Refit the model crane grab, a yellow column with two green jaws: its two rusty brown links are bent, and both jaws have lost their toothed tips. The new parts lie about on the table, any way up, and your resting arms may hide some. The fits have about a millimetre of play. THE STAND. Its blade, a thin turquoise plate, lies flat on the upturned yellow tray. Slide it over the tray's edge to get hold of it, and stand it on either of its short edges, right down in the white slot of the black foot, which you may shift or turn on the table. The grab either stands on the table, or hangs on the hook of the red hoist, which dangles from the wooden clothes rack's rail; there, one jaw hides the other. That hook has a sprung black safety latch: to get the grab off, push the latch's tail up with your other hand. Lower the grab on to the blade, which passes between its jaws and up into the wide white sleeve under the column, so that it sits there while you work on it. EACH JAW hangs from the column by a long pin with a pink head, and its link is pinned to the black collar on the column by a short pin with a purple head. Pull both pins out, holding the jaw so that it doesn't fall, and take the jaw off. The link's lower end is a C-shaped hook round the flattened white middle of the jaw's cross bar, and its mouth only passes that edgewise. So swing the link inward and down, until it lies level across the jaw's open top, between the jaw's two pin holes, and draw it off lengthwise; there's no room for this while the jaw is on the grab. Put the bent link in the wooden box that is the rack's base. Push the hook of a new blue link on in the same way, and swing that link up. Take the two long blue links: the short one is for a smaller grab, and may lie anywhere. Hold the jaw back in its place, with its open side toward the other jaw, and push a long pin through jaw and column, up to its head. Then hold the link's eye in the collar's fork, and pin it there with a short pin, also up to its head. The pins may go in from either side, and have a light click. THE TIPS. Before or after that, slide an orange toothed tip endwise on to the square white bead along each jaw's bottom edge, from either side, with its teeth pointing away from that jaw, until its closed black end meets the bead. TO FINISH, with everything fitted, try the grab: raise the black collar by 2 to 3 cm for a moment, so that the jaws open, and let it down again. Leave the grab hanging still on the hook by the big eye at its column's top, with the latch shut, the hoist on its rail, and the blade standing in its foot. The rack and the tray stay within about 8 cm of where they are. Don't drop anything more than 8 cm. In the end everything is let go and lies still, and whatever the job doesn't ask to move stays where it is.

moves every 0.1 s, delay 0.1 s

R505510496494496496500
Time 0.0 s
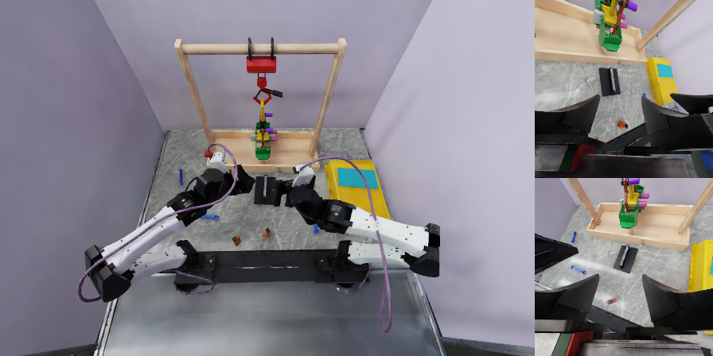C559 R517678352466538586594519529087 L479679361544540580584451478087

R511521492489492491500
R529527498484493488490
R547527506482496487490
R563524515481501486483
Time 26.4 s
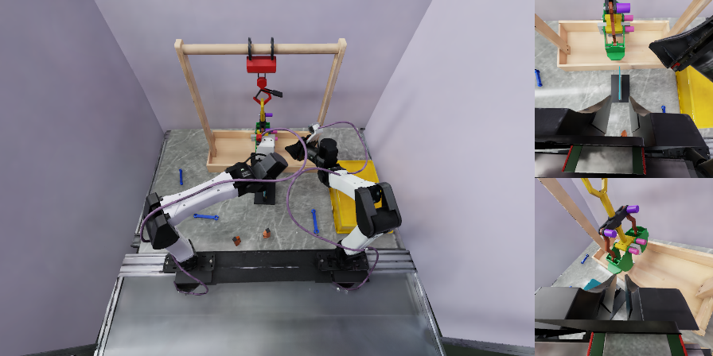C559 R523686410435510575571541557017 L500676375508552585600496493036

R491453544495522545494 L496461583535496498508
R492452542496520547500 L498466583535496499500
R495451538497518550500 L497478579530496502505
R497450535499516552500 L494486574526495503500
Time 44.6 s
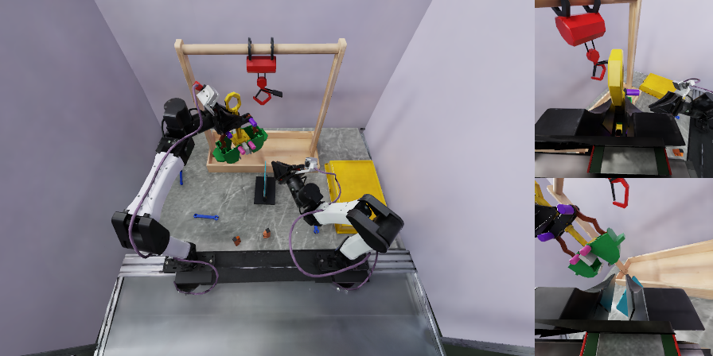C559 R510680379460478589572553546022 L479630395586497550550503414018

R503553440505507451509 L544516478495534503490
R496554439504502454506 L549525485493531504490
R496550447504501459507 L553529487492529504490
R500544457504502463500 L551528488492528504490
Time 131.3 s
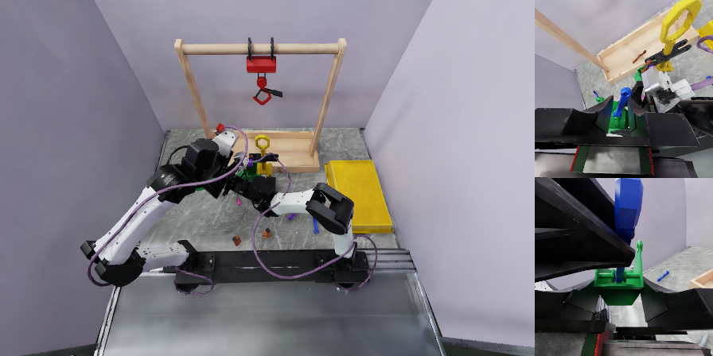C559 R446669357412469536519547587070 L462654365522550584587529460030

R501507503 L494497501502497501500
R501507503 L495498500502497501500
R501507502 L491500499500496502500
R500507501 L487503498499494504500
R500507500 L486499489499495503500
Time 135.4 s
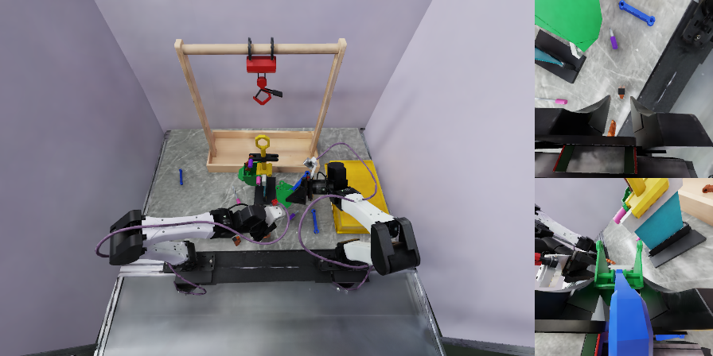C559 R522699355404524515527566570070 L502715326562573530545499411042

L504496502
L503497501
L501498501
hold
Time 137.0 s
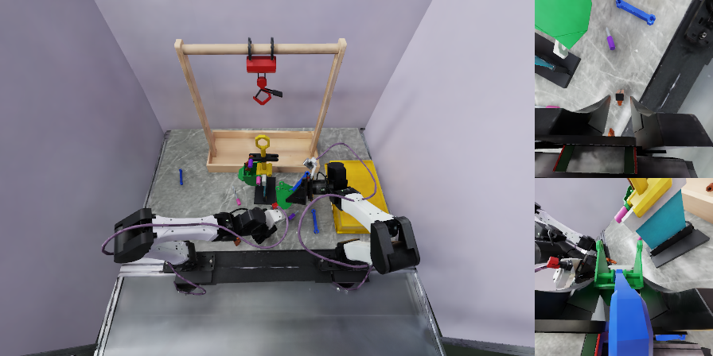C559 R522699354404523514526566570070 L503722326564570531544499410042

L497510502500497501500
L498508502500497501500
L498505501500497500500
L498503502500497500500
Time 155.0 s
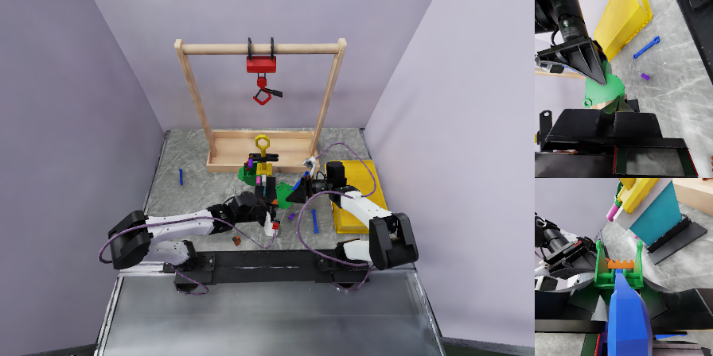C559 R522702356405527515530569566070 L513701342587544524481573434000

R495493493498496503490 L497512505500499504500
R495492493498496503490 L496512504500499504500
R495492492498496503490 L496512504500499504500
R495492492498496503490 L496512504500499504500
R495492492498496503490 L496512504500499504500
R495492492498496503490 L496512504499499504500
R494492492498496503490 L490511498498497506500
R495492492498496503490 L483510491497496509500
R495492492498496503490 L478503483497497509500
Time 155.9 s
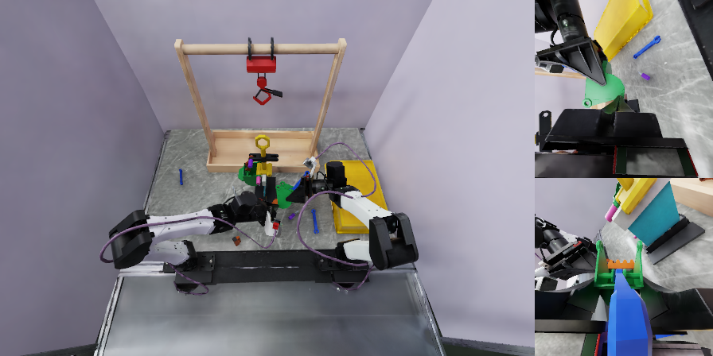C559 R523702356405527516531569566070 L513701342587544524481573435000

R495493493498496503490 L474497477497498509500
R497494497500498502490 L469484485498494504500
R500498503 L467473495500490499500
R503504507504503497490 L466469510502480490514
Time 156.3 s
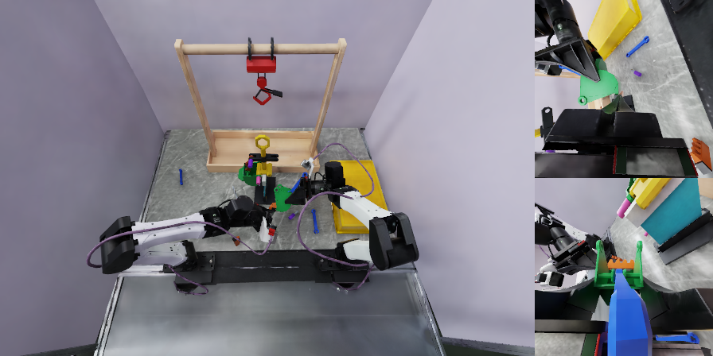C559 R520699351403522507521574564070 L507700335584549523477570433000

R505512510506505494490 L468465519503473482506
R509521518512505488490 L471471525502466475508
R512527522517505484490 L474474529501462469500
R517525536527504479490 L478478531501458464507
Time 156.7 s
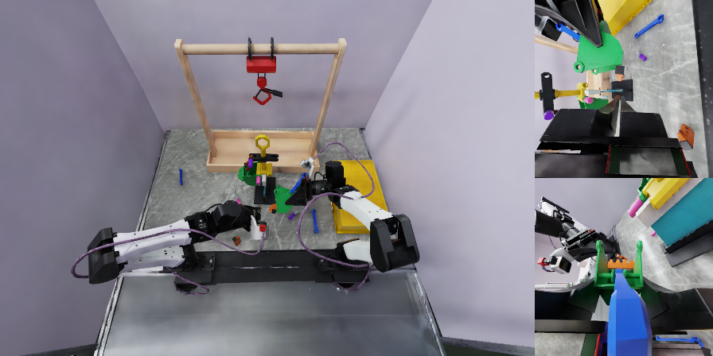C559 R520696349402519502516572567070 L494700339578546542498570429006

R520526548535503475490 L481480530501457460505
R523526560539504473490 L483480529501456458509
R527526566541504471490 L483480529500456456506
R526527560538504472490 L482484528500455457509
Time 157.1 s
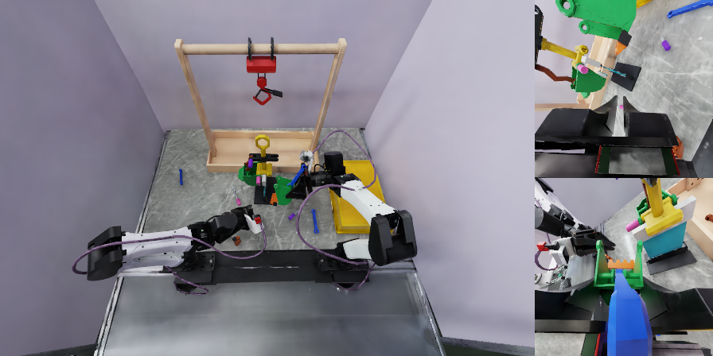C559 R521693359404526505517547587070 L486708345563535569536566434014

R525527555534504474490 L482488527500455458506
R519529544527505477490 L481493525500455460509
R515531538521506480490 L480498524500455462506
R509532529514507484490 L479502523501456464509
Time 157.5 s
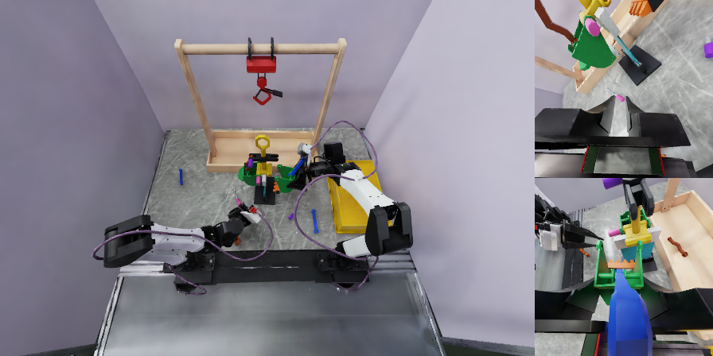C559 R523692370406533512518517597070 L478716351536527589572553455024

R503531525510508487490 L479507522501456466506
R504528522508508489490 L482505522502456466509
R507528520506509489490 L484502524503456466505
R513531520504510488490 L491496527505459467508
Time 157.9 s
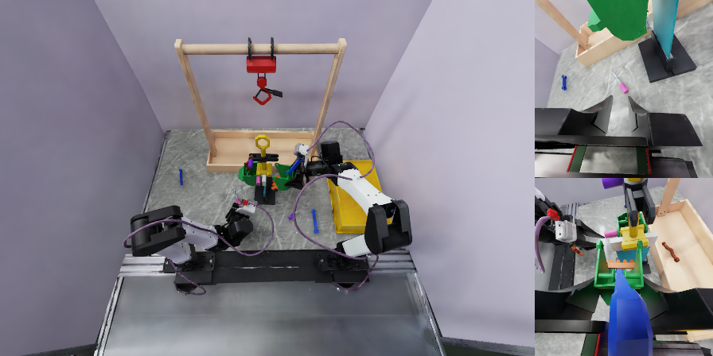C559 R520692372406533512516508598070 L470725356504528596592537486034

R514533518502511488490 L495495528506462471505
R515534517501511488490 L497494526506468476507
R515535517501511488490 L497493523506472479500
R515533515500510488490 L495492516506478484500
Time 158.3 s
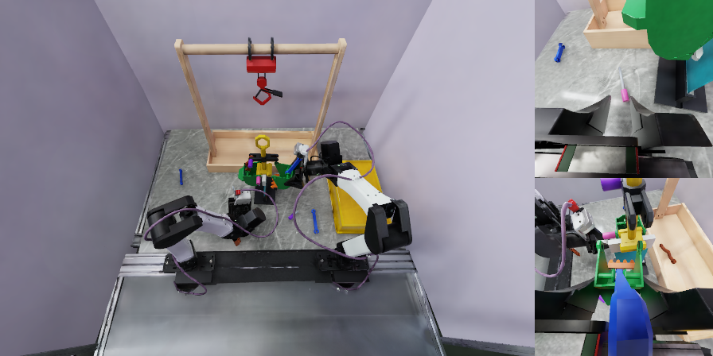C559 R520692373406533514516506598070 L468728362479530593597516516040

R513525514501509489490 L496490512506483488500
R511514513503507491490 L500487509506489492500
R509508510503506493490 L502485508506494495500
R507505507502505495490 L505483508507496496500
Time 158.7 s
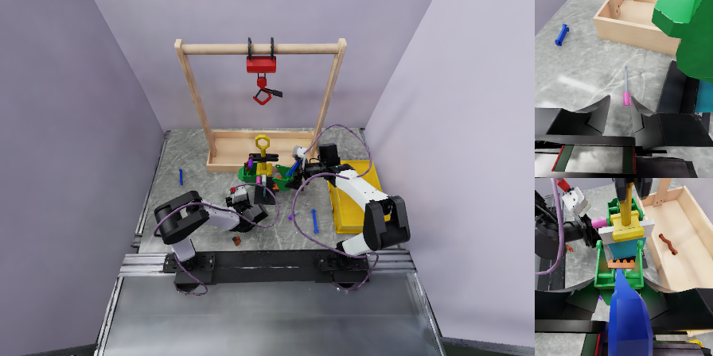C559 R522699375410539517521506598070 L465731365466535587594506534043

R505503505501504497490 L507482509507497497500
R503502502 L508482509507498497500
L509482510507498497500
L508483509507499497500
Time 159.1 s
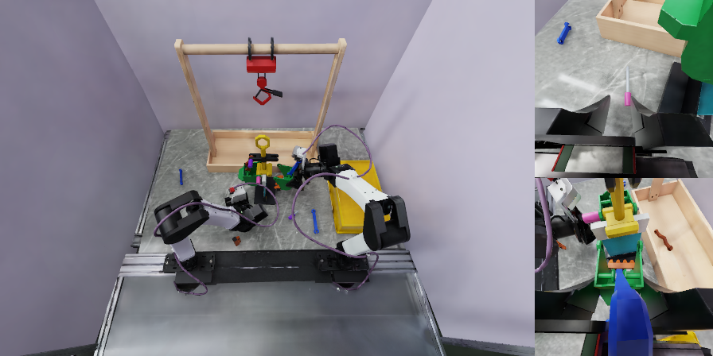C559 R523701376412543521525504597070 L465730365465534587593505536043

R500497500 L505487506505499498500
R500496500 L502492504503499499500
R500496499 L502494502
R499496499 L502496502
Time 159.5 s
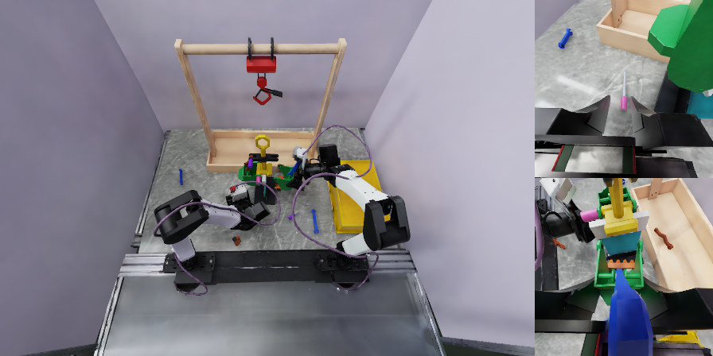C559 R523701376412543522526504597070 L466727367464531588593503537043

R499496499
R499496499
R499496499
R499497499
R499497499
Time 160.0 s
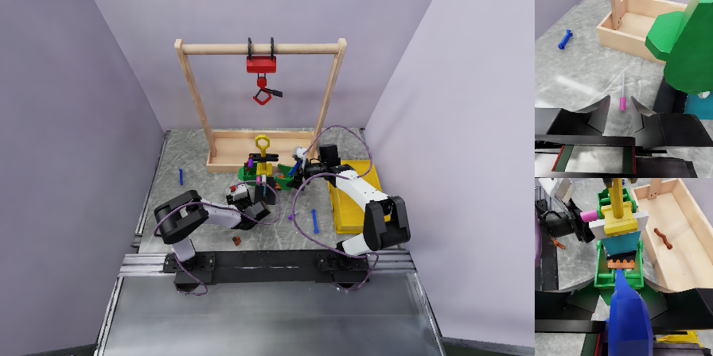C559 R523701377412543522526503597070 L466727367464530588593502537043

R499498499
hold
hold
hold
hold
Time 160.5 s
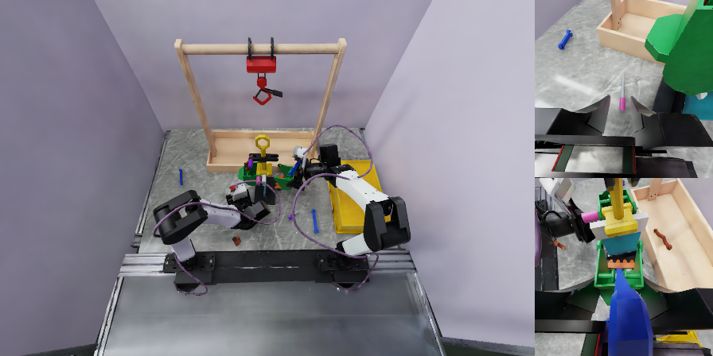C559 R523701376412543522526503597070 L466726367464530588593501537043

hold
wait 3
R497499505502500500490 L502510500500500499500
R494498509505501501490 L504518501499500497500
R491498509505501501490 L504527501499499497500
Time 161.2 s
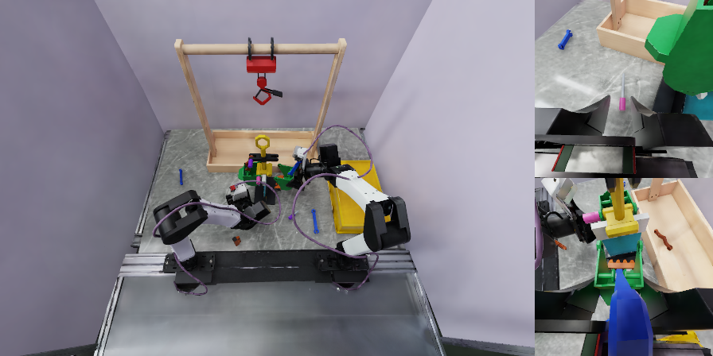C559 R523700376412542522525503597070 L467726367464530588593501537043

R488500508504501502490 L503535501
R488505504 L501537499497499500500
R487509501500500501490 L500534499
R490510503 L499524498
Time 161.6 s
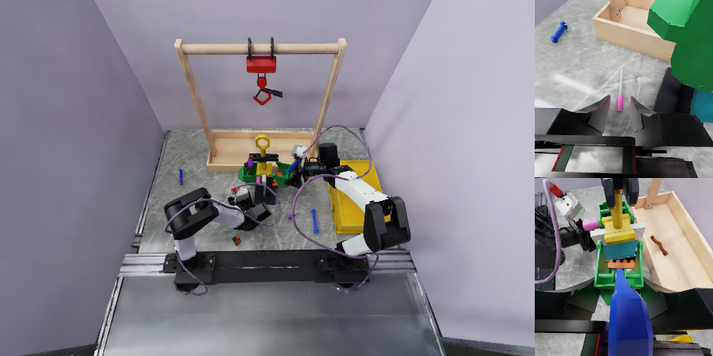C559 R521698378410538523525500597070 L467733368463530588592501538043

R493509507 L499518498
R495509510 L499513497
R496510512 L499512497
R496510509 L498512497
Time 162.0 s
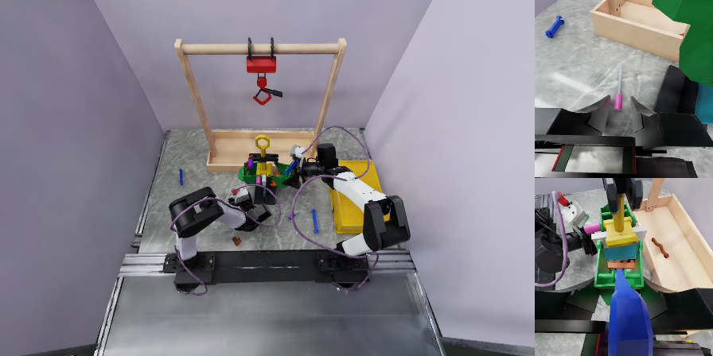C559 R519699378410537523525501597070 L468735368463530588592499539043

R496507507500500499490 L498512497497501501500
R495503508501497499490 L497511497497501501500
R495503509501495499490 L498508497
R494503510501493499490 L500503499
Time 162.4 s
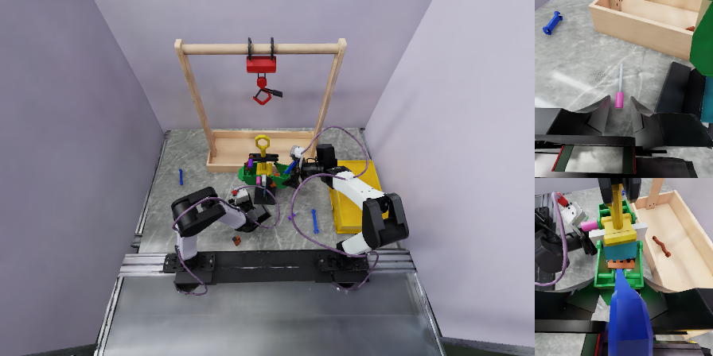C559 R519700378410537522525502597070 L467737368464532588592500538043

R493501510501492499490
R493500508502491500490
R494500507502490500490
R494501506501490500490
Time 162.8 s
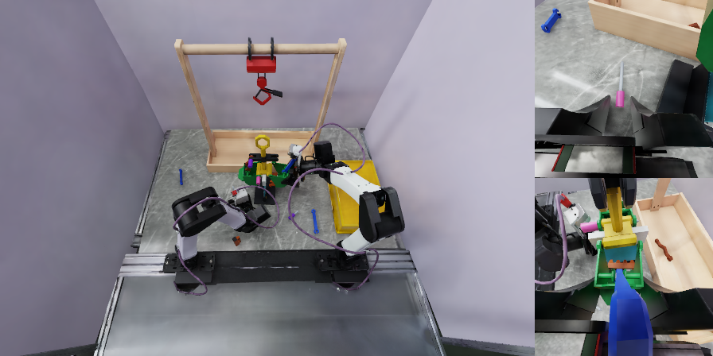C559 R517701380409537516518502598070 L467738367464533587592500538043

R494502506501490500490
R494503505501491500490
R493503504501491500490
R495503503500493500490
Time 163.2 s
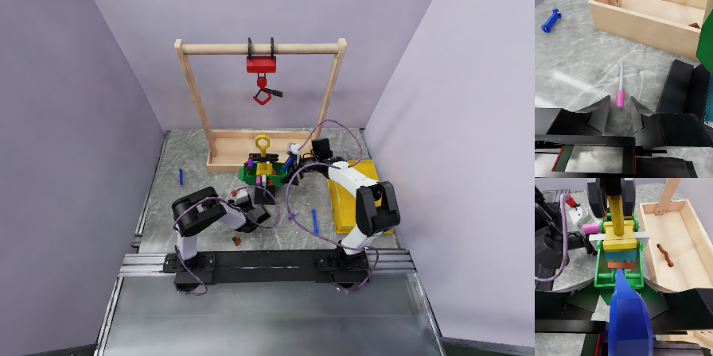C559 R516701381407536509510501599070 L467738367464533587592500538043

R496502502500495500490
R497503501500496499490
R498502501
R498502502
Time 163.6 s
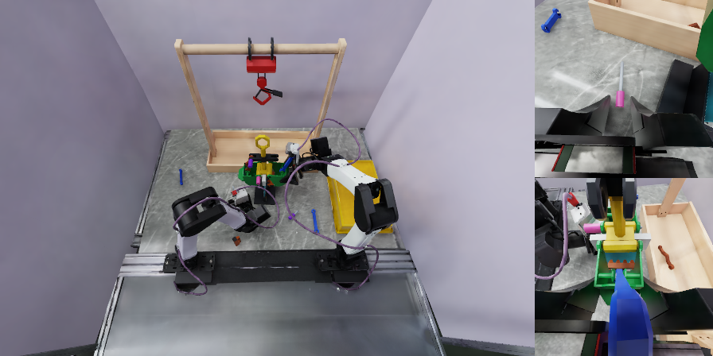C559 R515701381407536506507501600070 L467738367464533587592500538043

R498503502
R498503501
R498503500
hold
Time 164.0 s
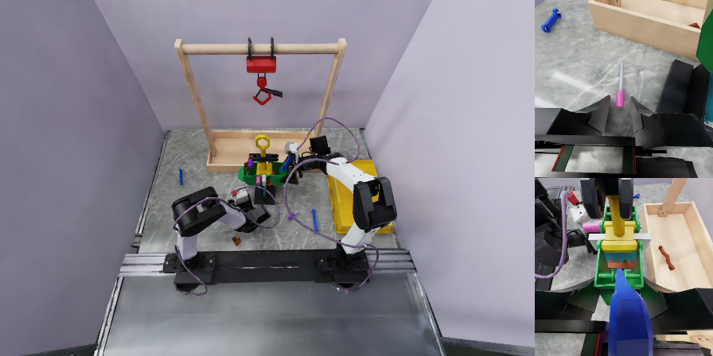C559 R515701382407537505505501600070 L467738367464533587592500538043

hold
R499498501
hold
hold
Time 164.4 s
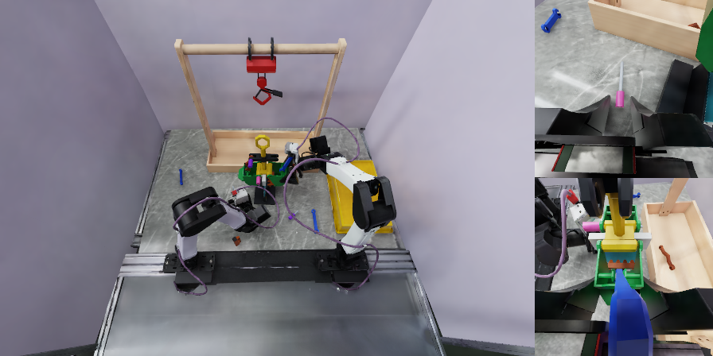C559 R515701382407537504505501600070 L467738367464533587592500538043

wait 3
R499500501 L499500500500500501460
R498500501500500501490 L499500500500500500460
L496501498499500503469
L493502496498500505486
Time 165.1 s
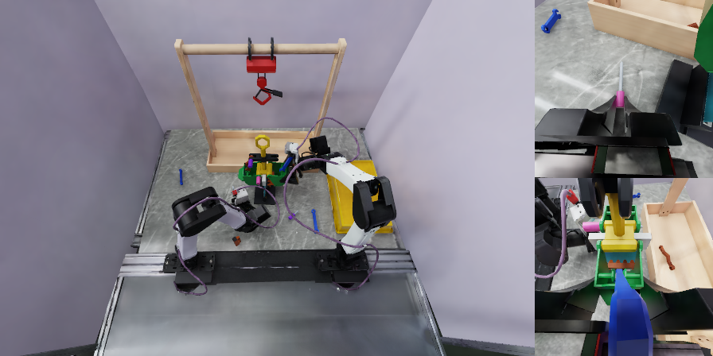C559 R515701382407537504505501600070 L467738367464533587593500538015

L490492495497500507486
L488483493496500508486
L487464493496500508490
L488447493497500506490
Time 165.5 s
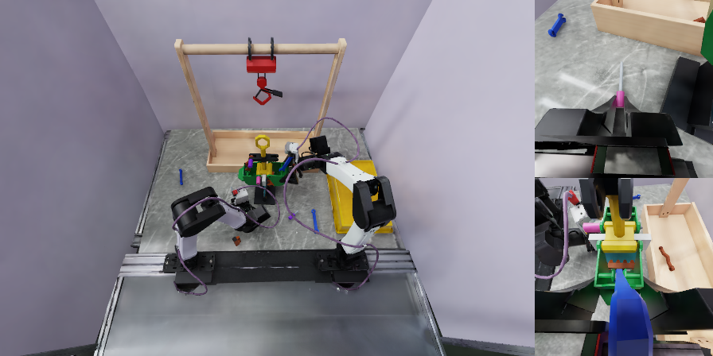C559 R515701382407536504505501600070 L466738366462533587592506538016

L490429495499500503490
L487421494
L483418492498500504490
R501502500 L480417491497500505490
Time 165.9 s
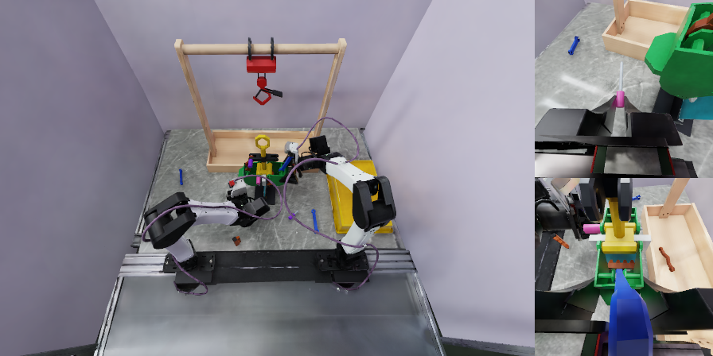C559 R514701382407536504504501600070 L465716366463533587592505538016

R501502500 L479418491496500505490
R501502500 L478419490496500506490
R501502500 L479421490497499505490
R501502500 L481422490498499503490
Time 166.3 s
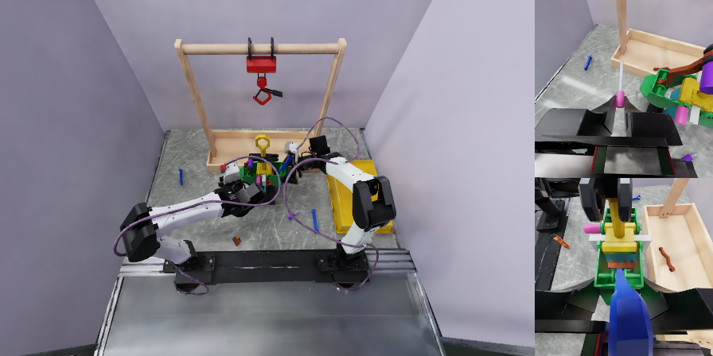C559 R514701382407536504505501600070 L462689365463532587592503538016

R501502500 L490429488499501501490
R501502500 L499435485501504500490
R501502500 L519450479502509498490
R501502500 L537463475503514498490
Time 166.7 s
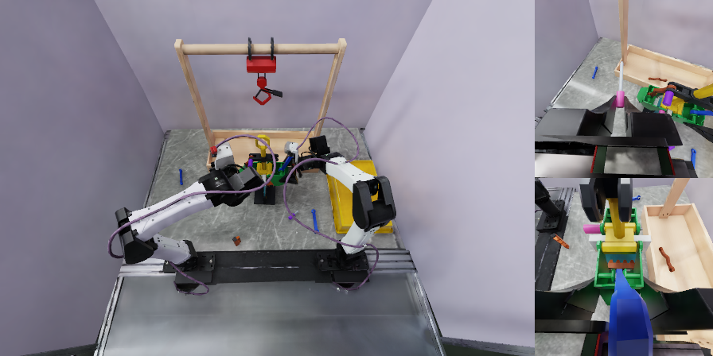C559 R514701382407536504504501600070 L461665364465531588593500536016

L558481469503519498490
L571492467504521498490
L574502467505520496490
L574505469506519493490
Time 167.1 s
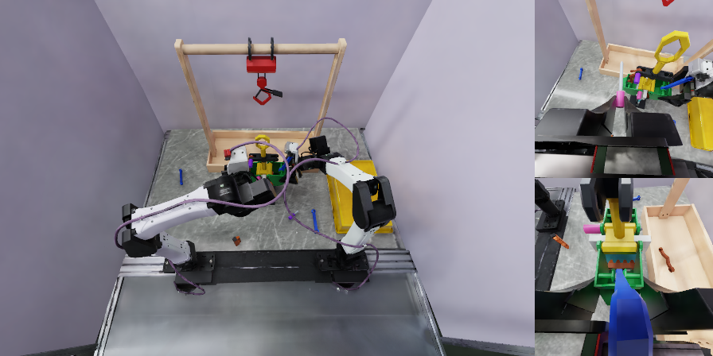C559 R514701382407536504504501600070 L477658355484532593598498518016

L565517478507513490490
L559527485507510488490
L543551495505505495490
L532568500504502500490
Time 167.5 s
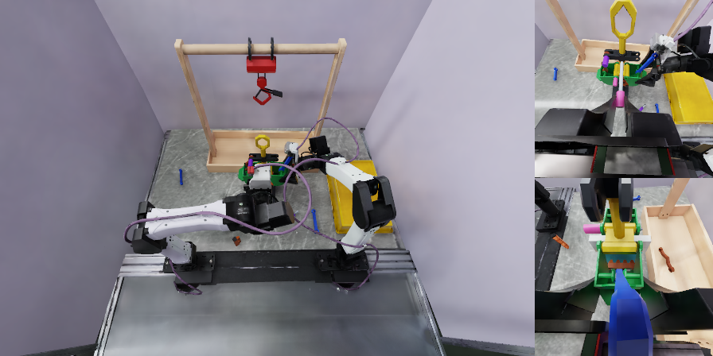C559 R514701382407536504504501600070 L498665345505530595600493498016

L521569504503500502490
L514564504503500502490
L505545503504500499490
L498530502504500497490
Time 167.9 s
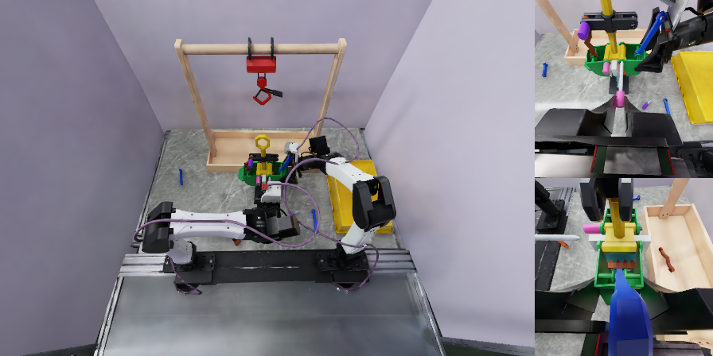C559 R514701382407536504504501600070 L503688345504531595600501496016

L498513502504499495490
L499502502504499495490
L501495502504499494490
L500494501503499496490
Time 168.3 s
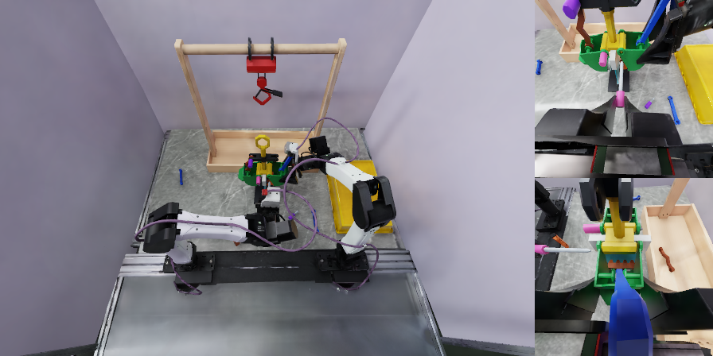C559 R514701382407536504504501600070 L503694345505530595600500495016

L498495501503499497490
L497495501503499497490
L497496501503499498490
L497496501503499498490
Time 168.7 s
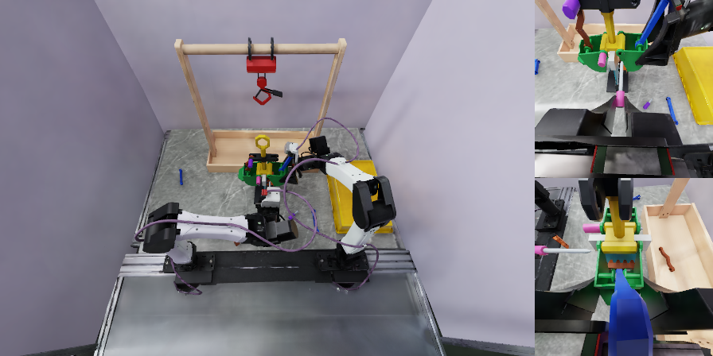C559 R514701382407536504505501600070 L503694346505529595600499495016

L498495501
L499497501
hold
hold
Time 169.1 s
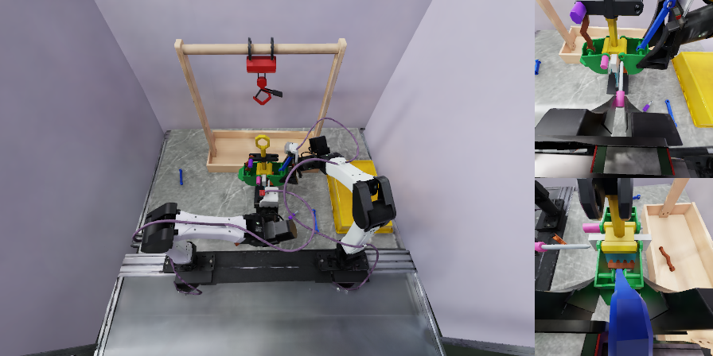C559 R514701382407536504505501600070 L502693346504527596600497496016

L500502499
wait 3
L500501502
L501501503
L501501505499501501490
L502502505
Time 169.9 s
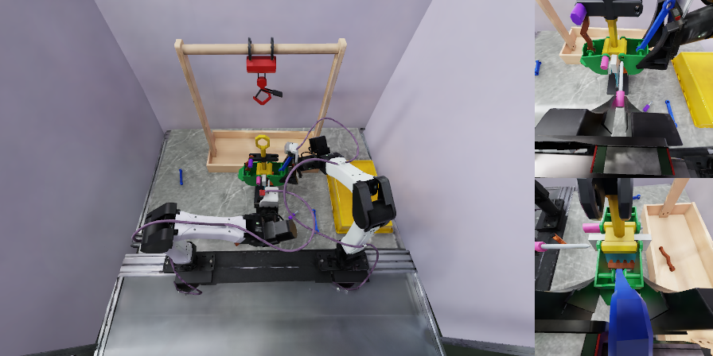C559 R514701382407536504505501600070 L502693346505527596600498496016

L501502507
L502501507
L502499507498501498490
L503499506498502497490
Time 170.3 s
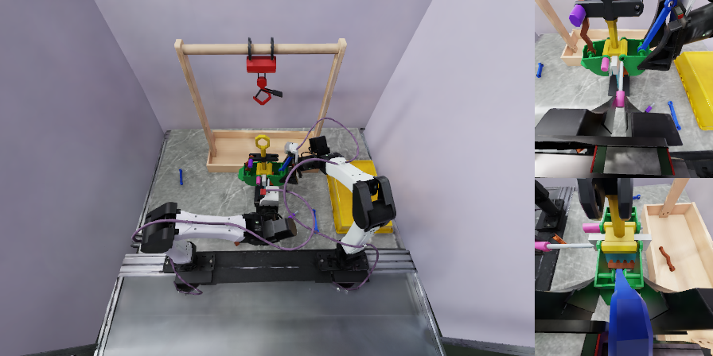C559 R514701382407536504505501600070 L502693348504526597600500496016

L503500504497502497490
L504501502497502497490
L506501500497502497490
L506502500497502498490
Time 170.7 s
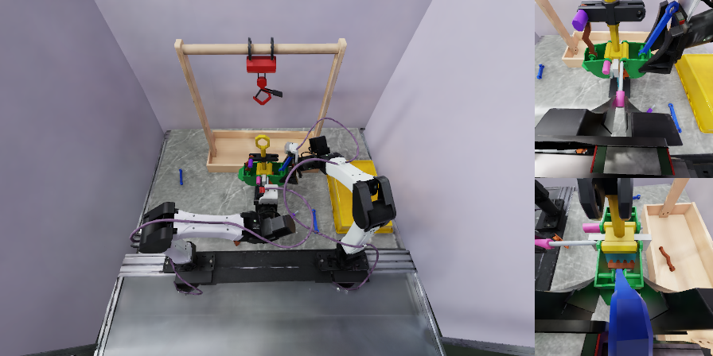C559 R514701382407536504505501600070 L501693349504525597600499497016

L505502500497502498490
L505502500497502498490
L504502500497502498490
L503501499
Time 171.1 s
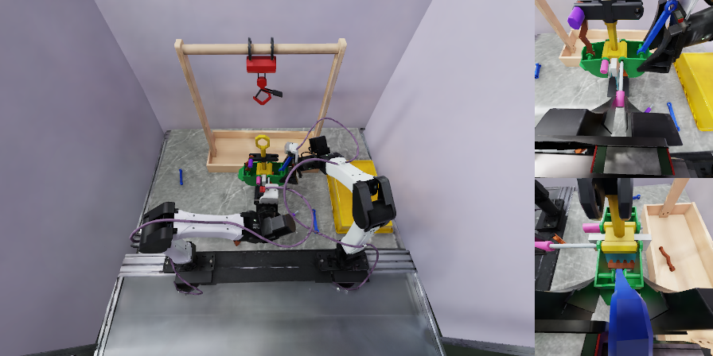C559 R514701382407536504505501600070 L502693349505527596600498495016

L501499501
L500499502
L499499504
L499500505
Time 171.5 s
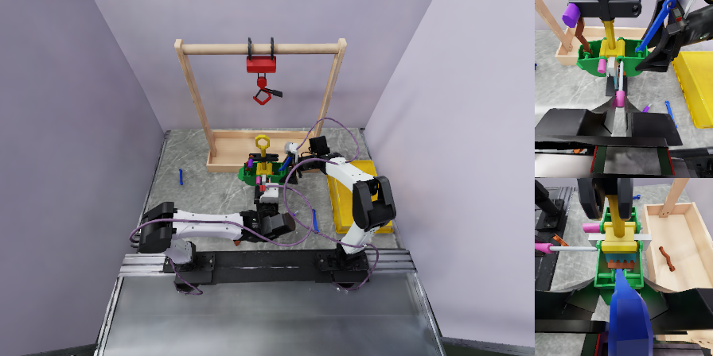C559 R514701382407536504505501600070 L503693350507528596600497494016

L499501503
L499501503
hold
hold
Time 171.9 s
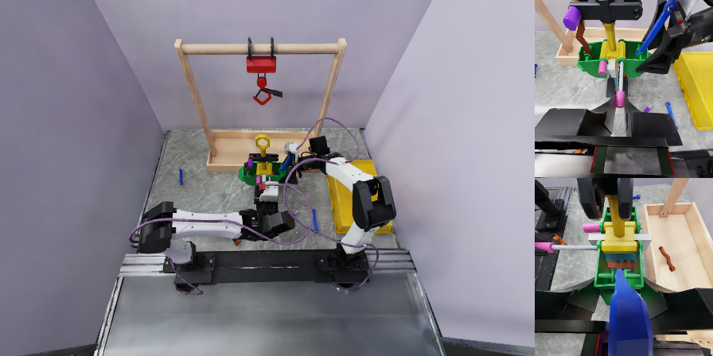C559 R514701382407536504505501600070 L503693351506528596600497494016

hold
L499501496
L498501493500499500490
L498501489
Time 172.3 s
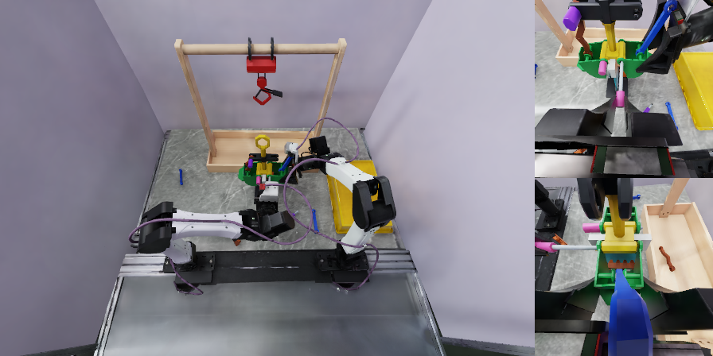C559 R514701382407536504505501600070 L503693351506528596600497494016

L497501487
L498499486
L499497486
L499494488
